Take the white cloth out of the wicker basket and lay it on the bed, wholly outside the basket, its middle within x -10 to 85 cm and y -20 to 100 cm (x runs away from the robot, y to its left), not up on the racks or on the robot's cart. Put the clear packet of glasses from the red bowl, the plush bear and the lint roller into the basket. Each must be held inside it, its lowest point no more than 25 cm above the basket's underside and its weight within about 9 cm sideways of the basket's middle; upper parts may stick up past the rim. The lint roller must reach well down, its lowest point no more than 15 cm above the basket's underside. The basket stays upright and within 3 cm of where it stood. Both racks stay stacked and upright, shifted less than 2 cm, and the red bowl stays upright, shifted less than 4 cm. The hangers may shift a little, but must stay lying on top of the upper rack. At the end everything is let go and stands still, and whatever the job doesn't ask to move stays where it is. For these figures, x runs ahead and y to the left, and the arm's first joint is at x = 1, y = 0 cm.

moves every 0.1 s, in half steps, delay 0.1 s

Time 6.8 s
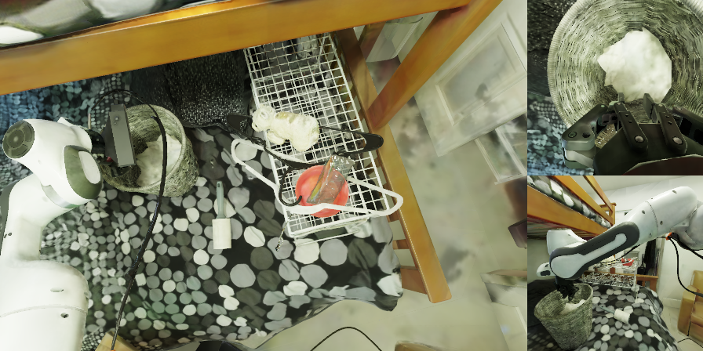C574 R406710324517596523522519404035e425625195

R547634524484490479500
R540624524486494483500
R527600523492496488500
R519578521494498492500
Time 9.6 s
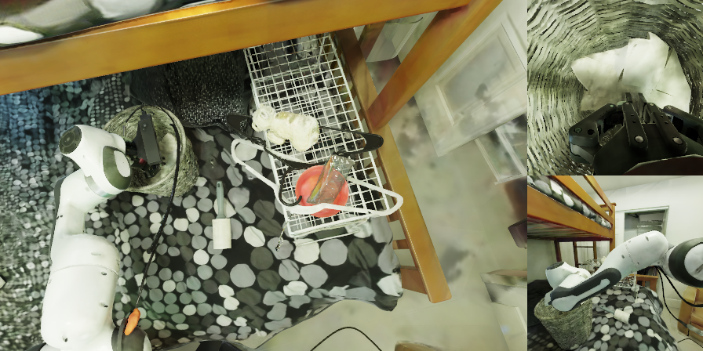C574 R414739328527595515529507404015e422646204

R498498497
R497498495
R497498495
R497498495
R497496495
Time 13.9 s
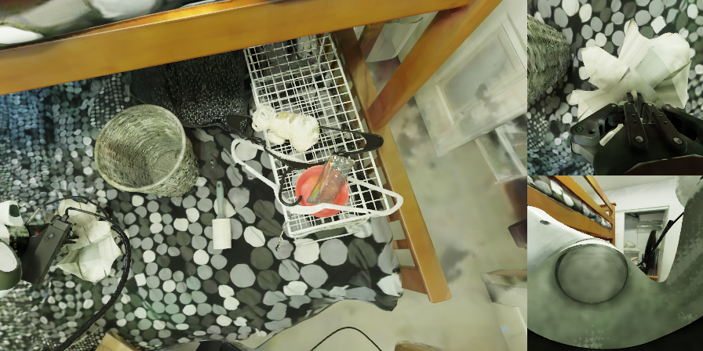C574 R365719261514599506458512410011e415599168

R481582537509502499490
R484554544511502498490
R486536548512500500490
R486514548512500500490
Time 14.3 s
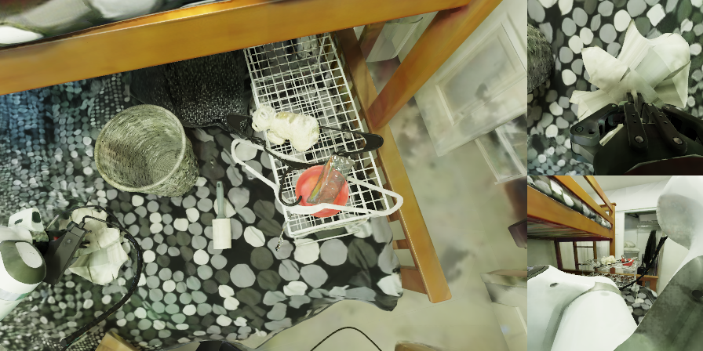C574 R364732259513599505456510411011e414603174

R486504548512498500490
R488502547511498498540
R488502547511498498540
R488502547511498498539
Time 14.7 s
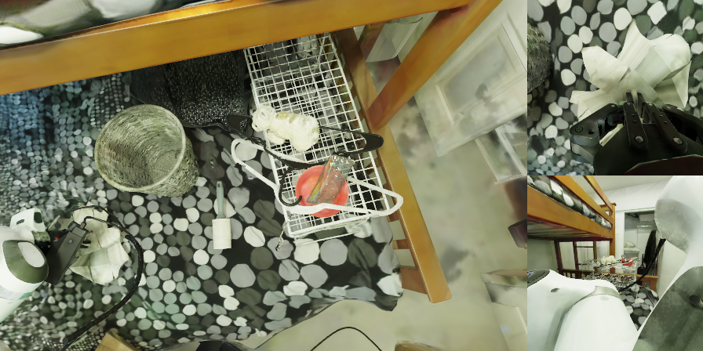C574 R364733260513599505456511411022e413604175

R489500545511498498529
R489500541509498499519
R489500531504500499509
R493498522
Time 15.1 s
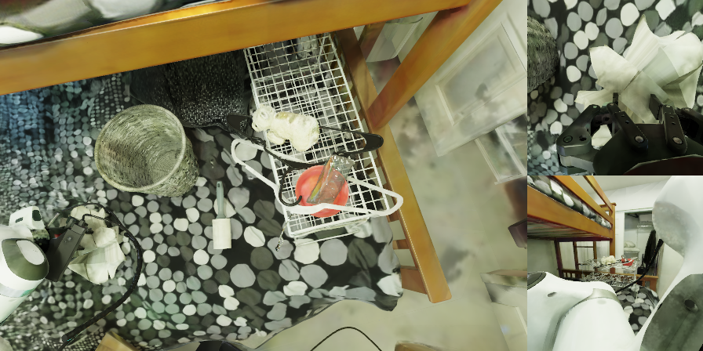C574 R362733264514599510457515411051e412605176

R497498514
R501498504
R504496499
R506496494
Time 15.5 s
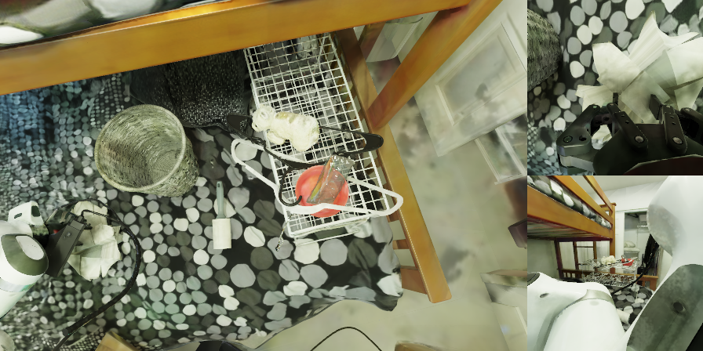C574 R362733266513599510457515411051e412606177

R506496494
R506496494
R506496494
R506496494
R504498495
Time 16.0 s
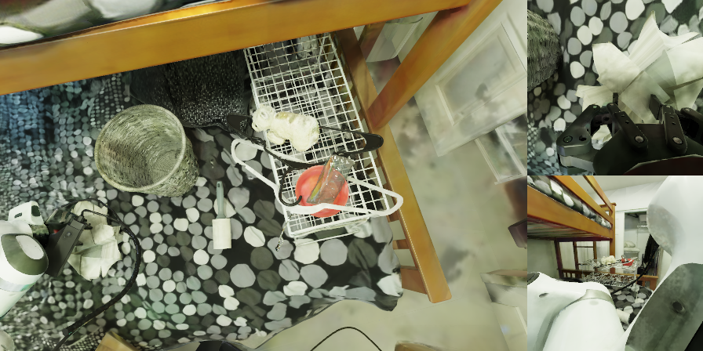C574 R362733266514599510457515411051e412606177

R504498495
R502498496
R502496496
R502496496
R502496496
R501498497
R501498497
R501498497
R501498497
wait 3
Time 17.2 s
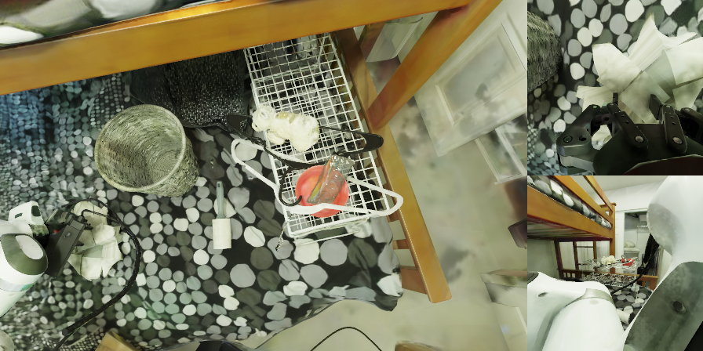C574 R362733266514599509457515411051e412606177

hold
hold
hold
hold
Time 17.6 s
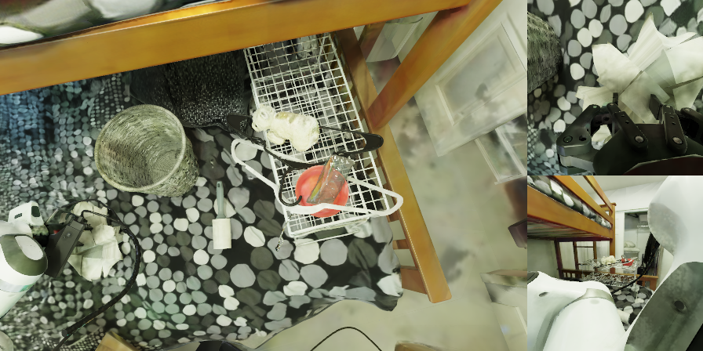C574 R362733265514599509457515411051e412606177

hold
hold
R493480500
R486460500
R479416502
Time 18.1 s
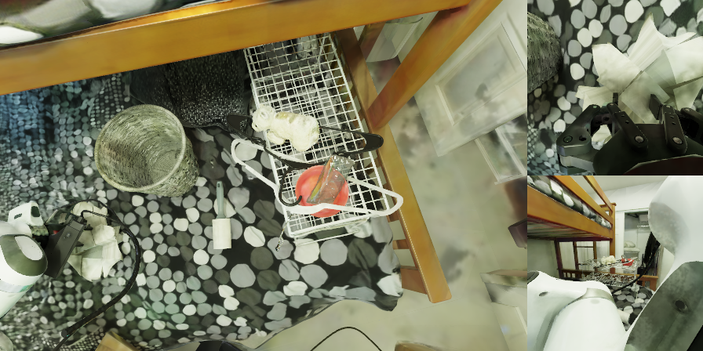C574 R362732265514598510457515411051e412605175

R476378504
R514356524500502500525
R553350544502502499525
R604370563502502499522
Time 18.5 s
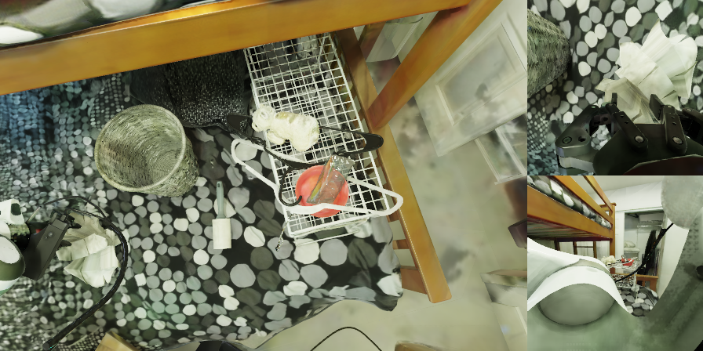C574 R363715267516598511456517412064e414601170

R635392574502502499511
R652410577502502499500
R654418578502502499500
R650418576503500498500
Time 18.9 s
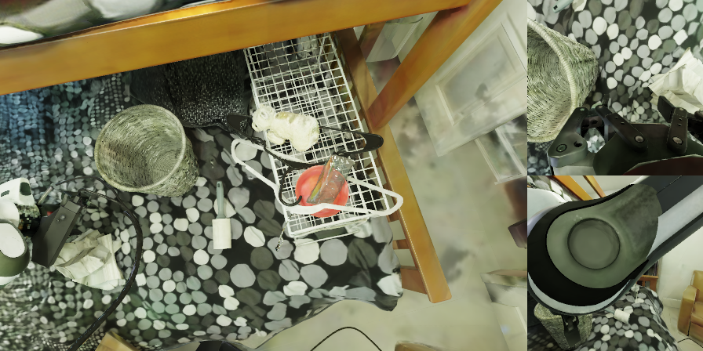C574 R387700278520597513454521414075e419597165

R648416575506498498500
R648414572509496496500
R652416570512496497500
R657416567516494495500
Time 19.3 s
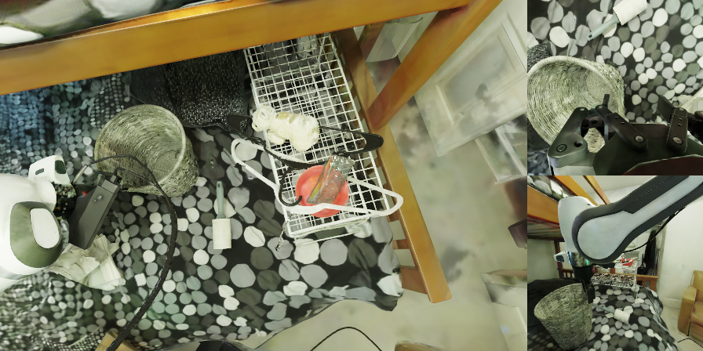C574 R415687289523596518454527415075e425595163

R659418567522492493500
R662420568525490491500
R665422566528488489500
R665424566529488486500
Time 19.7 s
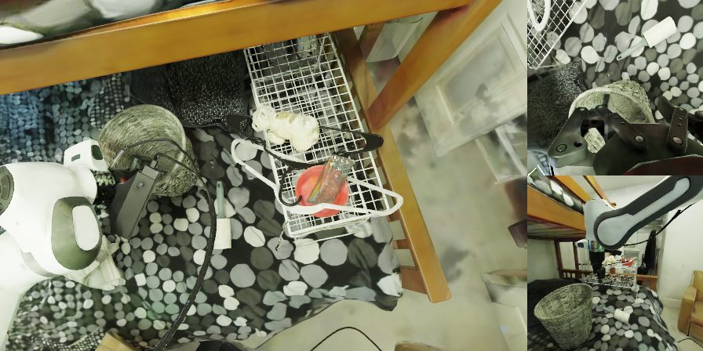C574 R438677296526592528456537418075e429594161

R664426567528488484500
R658428576523490480500
R652428585519492478500
R640430604511494476500
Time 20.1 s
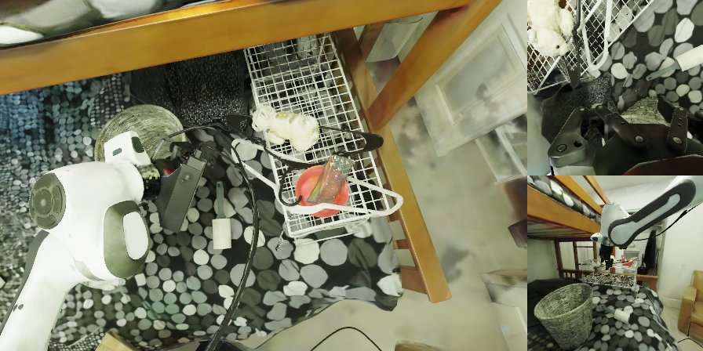C574 R464666303534586539462550422075e433595161

R632436624507498474500
R618446635500500474500
R605456637495504474500
R576470620493502478500
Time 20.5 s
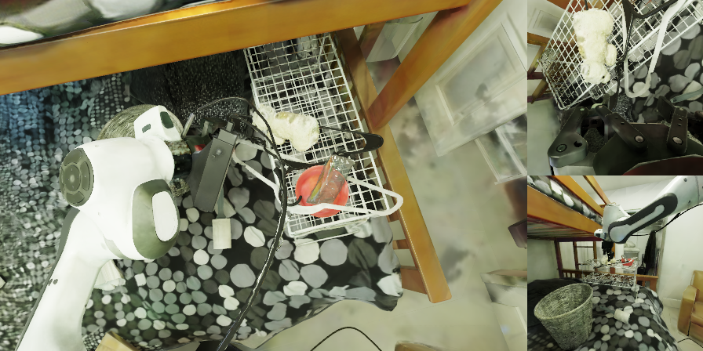C574 R483657315544580540468556423075e437600170

R553478602493502483500
R526488576495500489500
R513492556497500492500
R505492540498498494500
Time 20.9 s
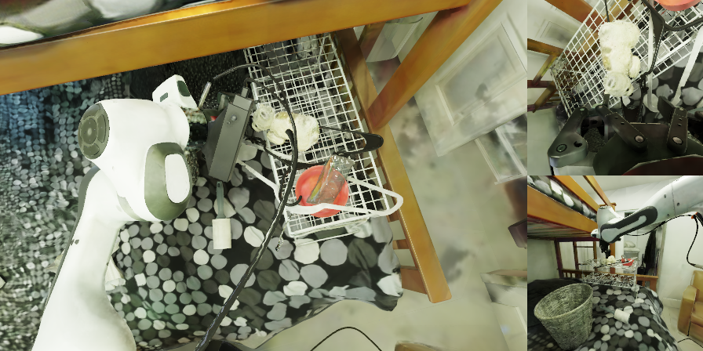C574 R489655324549579537469555423075e440609180

R503492529
R501494523
R502496521
R500496519
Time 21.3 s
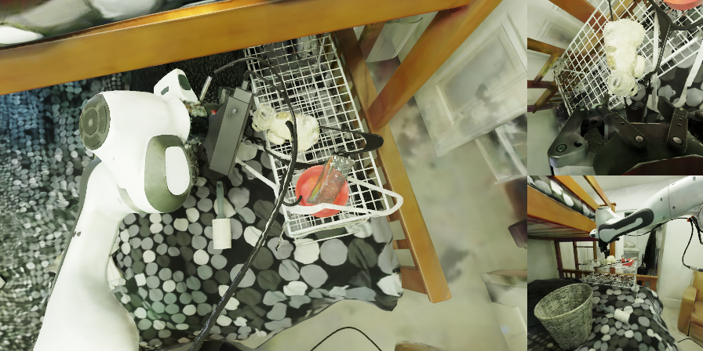C574 R490655326550579536470555422075e440611183

R501492516
R501488509
R502488503
R502492499
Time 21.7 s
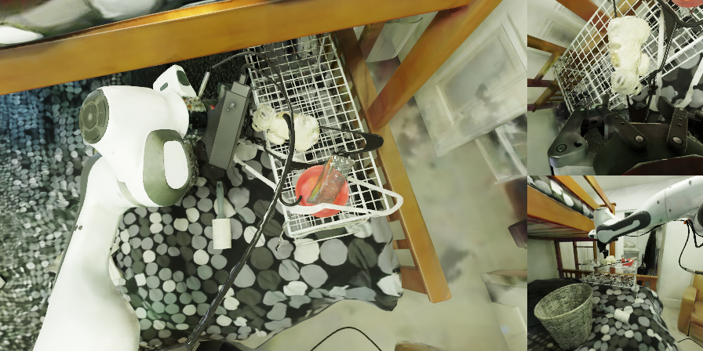C574 R490654328551578537472556422075e440613185

hold
hold
R498504497
R498504497
R498504497
R498504497
R498504497
R498502497
R498502497
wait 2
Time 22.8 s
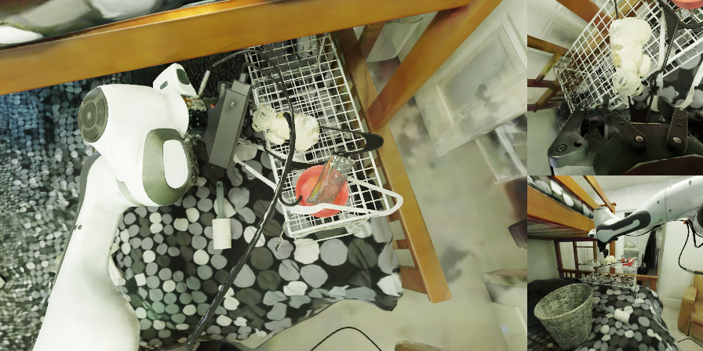C574 R490654328551578537472556422075e440613185

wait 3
R511512505501502502500
R522528515504502502500
R540554529505504504500
R557576544507506507500
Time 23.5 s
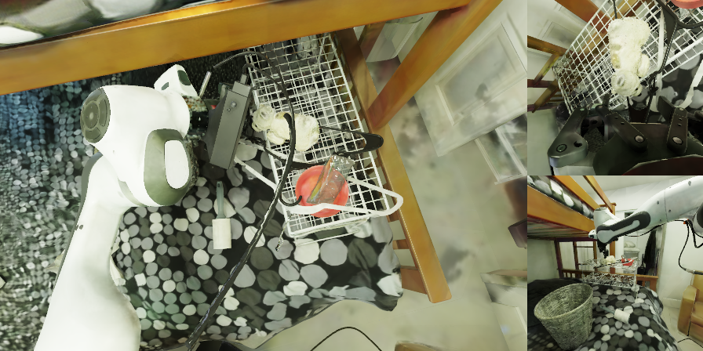C574 R491657328551578536471555421075e441615186

R564584554510506508500
R563582559512506507500
R550564554512504507500
R536546548511504505500
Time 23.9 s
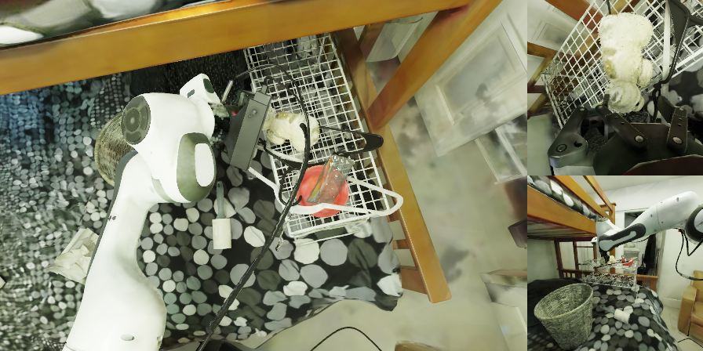C574 R499669332550578536469556423075e444621190

R523528535508504504500
R515520526506502506500
R509514521506502506500
R508506519506502506500
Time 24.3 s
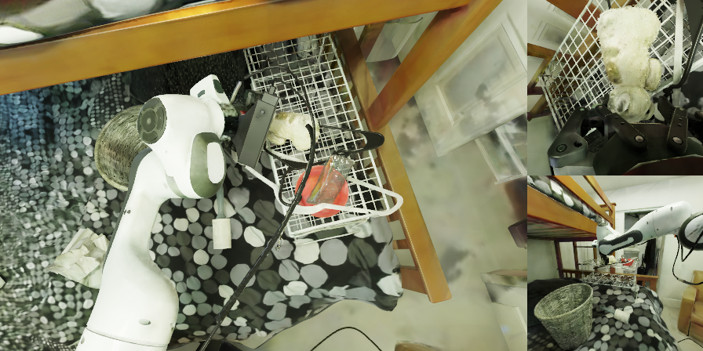C574 R501672334550578537468556424075e445625193

R507504517505502504500
R507504517505502504500
R507506514
R508504512
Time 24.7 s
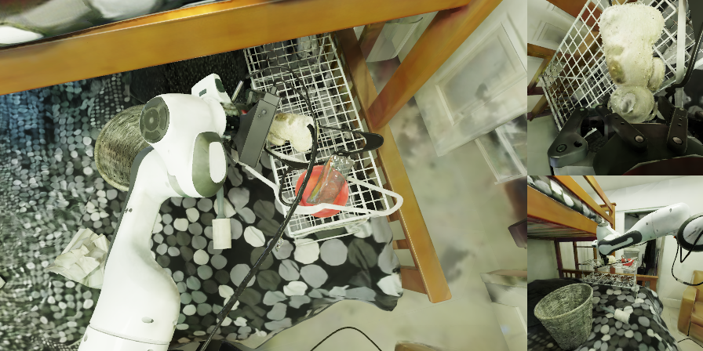C574 R502672335549579537467557425075e445626193

R504500507
R502496503
R498494501
R497494499
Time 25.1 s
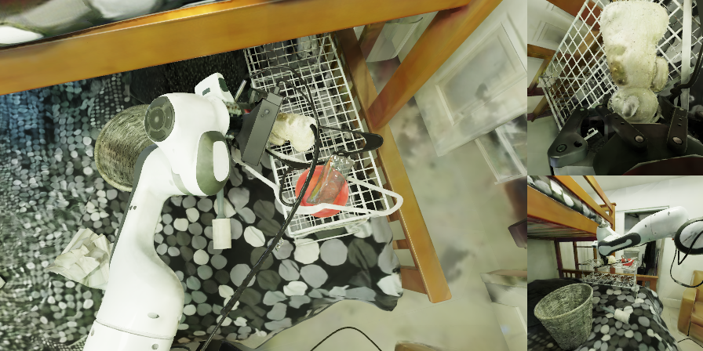C574 R502673336549578538466557425075e446628194

R499496498
hold
hold
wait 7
R498500497500500500460
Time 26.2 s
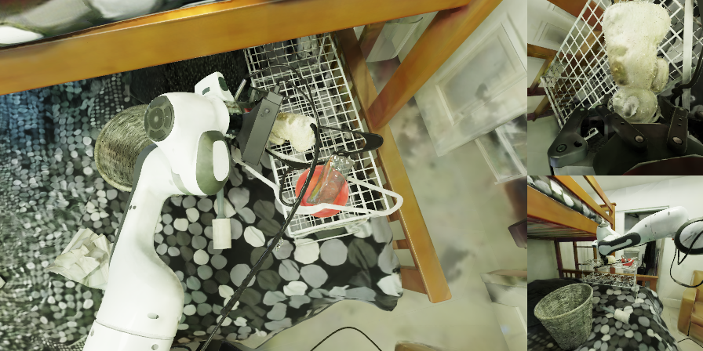C574 R502672336549578538467558425075e446628194

R498500497500500500460
R498500497500500500460
R499502496500500500460
R499502496498500501460
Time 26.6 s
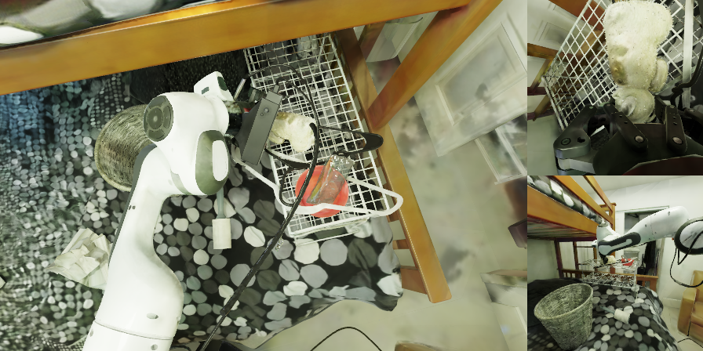C574 R502672337549578538467558425058e446628194

R499502496498500501460
R499502496498500501460
R499502496
R499502496
R499502496
R499502496
R501502497
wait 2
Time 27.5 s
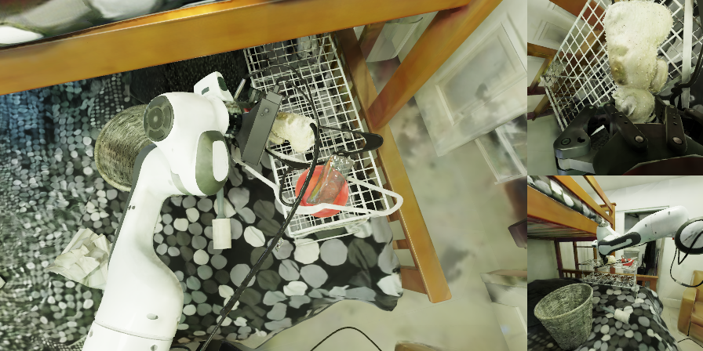C574 R502672336549578538467557425058e446627194

hold
R496484498502500499490
R492464496
R467438486504488492490
R441412476507478488490
R404428460504456481490
R412450457501458480490
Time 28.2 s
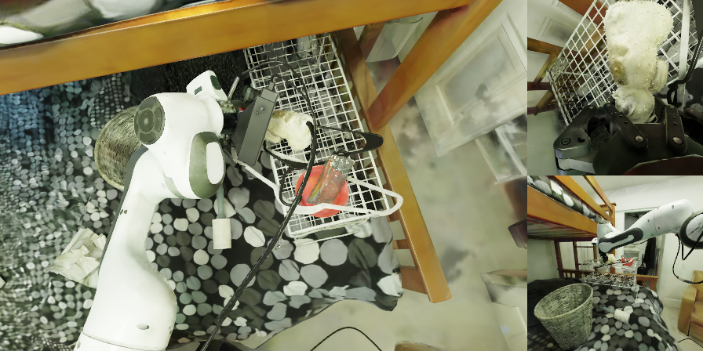C574 R497665335548576543475559423058e444620189

R388480435498444475490
R364502424495434470490
R337514416494422466490
R316522417490424473490
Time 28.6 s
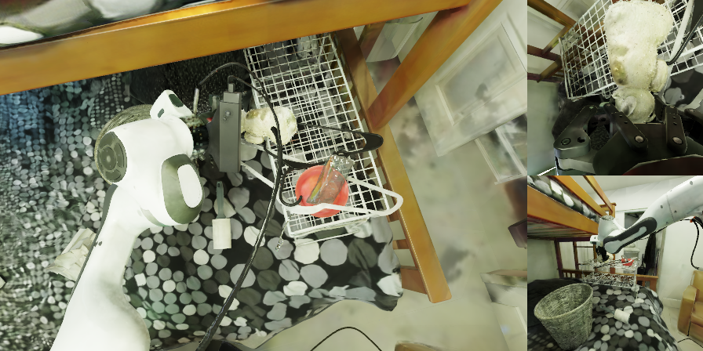C574 R476666326541572555510557418058e439605175

R307522421487430480490
R305522444484440494490
R307520465481450503490
R310522491476462518490
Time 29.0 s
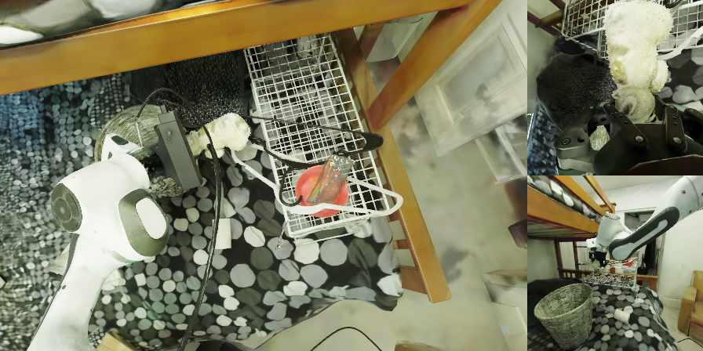C574 R450672317528577557534548419058e434598167

R315526510471470529490
R317528527467476536490
R319528545464480540490
R327540561466480539490
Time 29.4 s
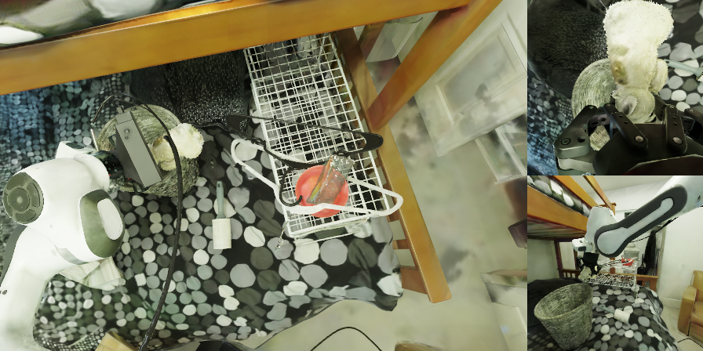C574 R421679312508590542537536415058e432599170

R337556572466480539490
R369586574472478530490
R401610575477476523490
R445626570484474513490
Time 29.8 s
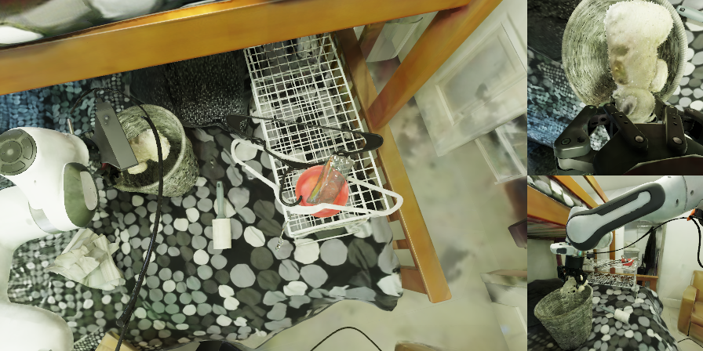C574 R399691313492597523543525413058e431609182

R475632564489474505490
R496630560493472500490
R509624557497472495490
R514622553499472491490
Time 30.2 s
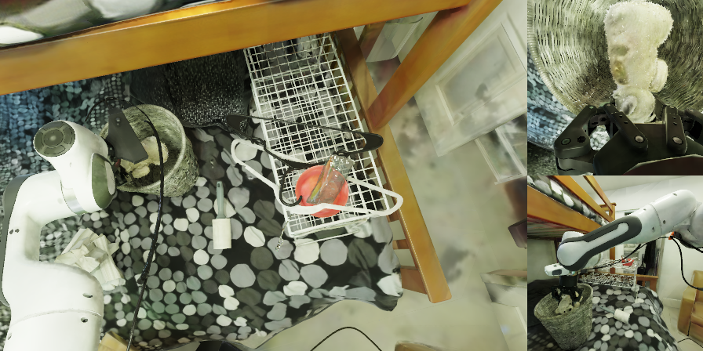C574 R396716315488599512556517419058e431623193

R517624551499472491490
R517622551501474490490
R520622552501476490490
R519610550502482492490
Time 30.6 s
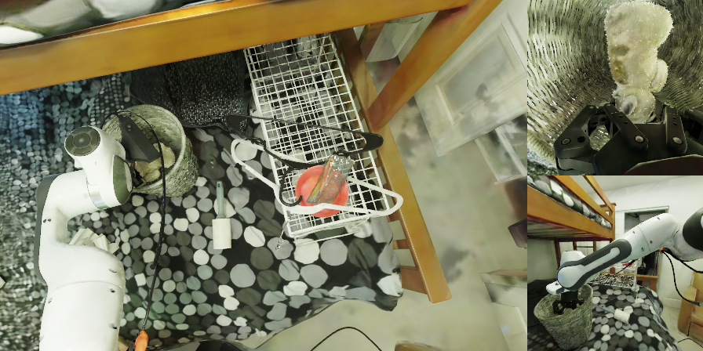C574 R397733315490599506567512426058e431633199

R520598549503486493490
R519576547506492494490
R516562547507496496490
R513548544508498497490
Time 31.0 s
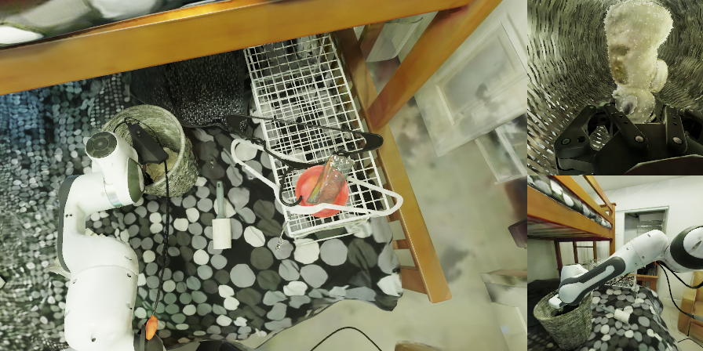C574 R399747316491600503571509430058e431642203

R510540544509500496490
R509526542511500498490
R506516542511500498490
R506508542511500498516
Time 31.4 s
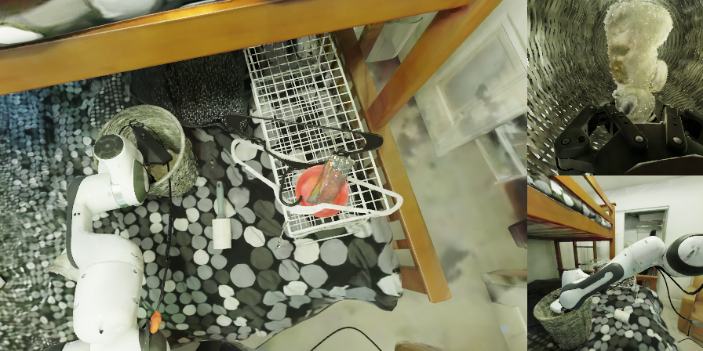C574 R400752316491600502572508431058e431646204

R506504542511502498516
R506502542511502498516
R506502542511502498509
R508502538509502496500
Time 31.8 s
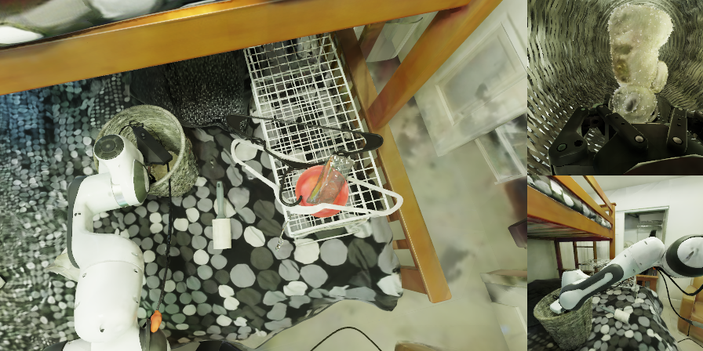C574 R400753317491600504572509431074e430647204

R509500532508502497500
R509496525506504498500
R505492516
R503492508
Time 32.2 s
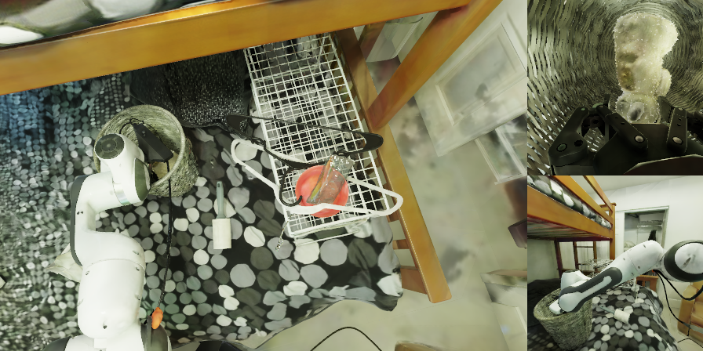C574 R401753321492599507572510431074e430650205

R501494502
R499496498
R499500496
R498500494
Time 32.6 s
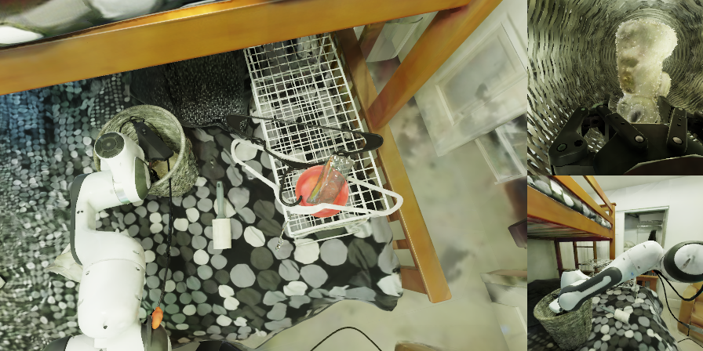C574 R401752322492599508571511431074e430650205

R501500494
R501500494
R501500494
R501500494
R501500494
R501500494
R501500494
R501500494
R501498494
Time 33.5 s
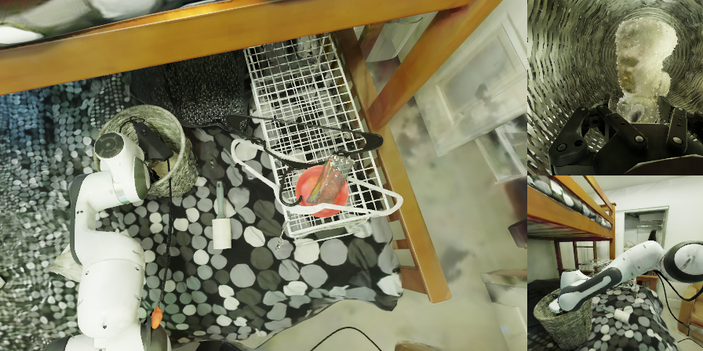C574 R400753321492599507571511430074e429650205

R501498497
R501496497
R502496499
R501476497
R499456498
R502412503503502501500
R506376506503506501500
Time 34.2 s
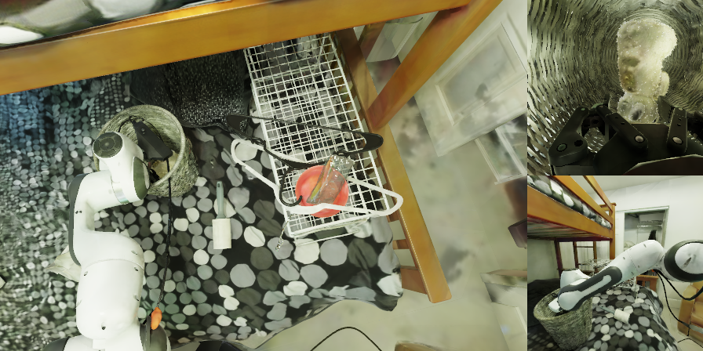C574 R401749322493599509571511431074e430647204

R525348517508516502500
R545334528515526505500
R563332538522534507500
R572336541524538511500
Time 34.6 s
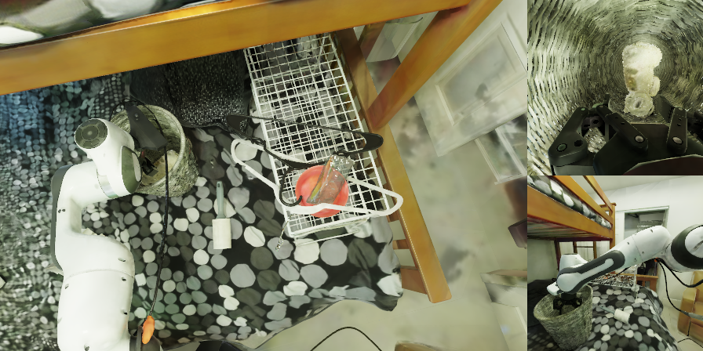C574 R408722330496598520562518423074e431636200

R583344539525546512500
R590350534524552515500
R608366511519564518500
R622378489514574522500
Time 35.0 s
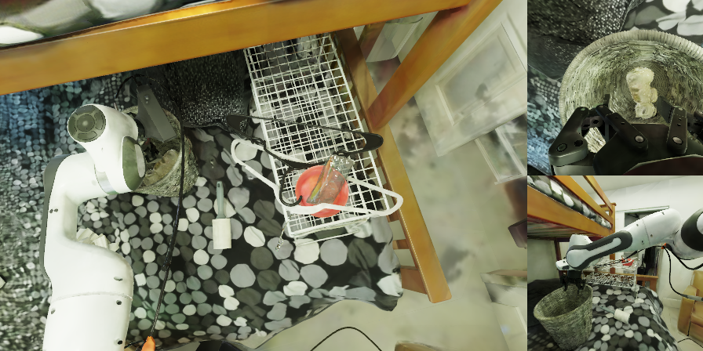C574 R424699335498595532537531412074e436626195

R637394465509586525500
R645402448506592527500
R646408438504594528500
R642412433504596528500
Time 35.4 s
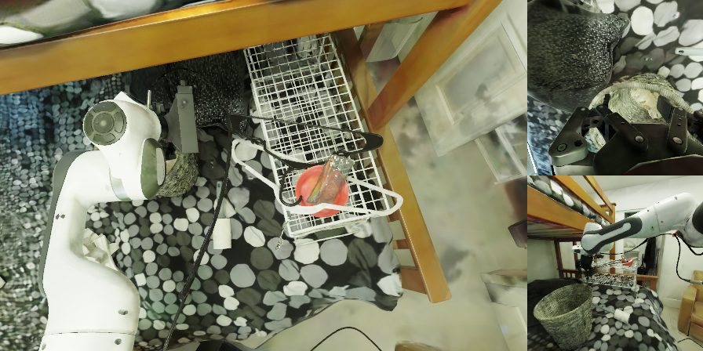C574 R445685331503593536495536407074e440617188

R641416431507596529500
R639420430507594529500
R637426431508594531500
R636430434511592531500
